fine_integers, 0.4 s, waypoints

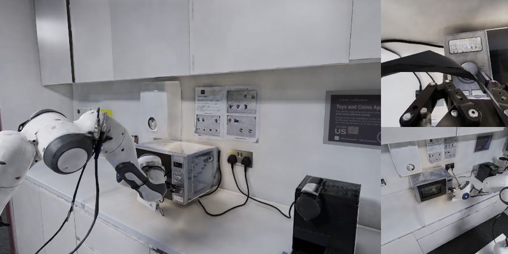R 782 -43 99, 89 -10 -44, 15 99 8, 47. Camera -96 -770 551, 80 59 -13, 59 -81 -1
78156,-4347,9920,2057,20178,-166,4721

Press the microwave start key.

74770,-3108,9920,1948,20328,-157,4666
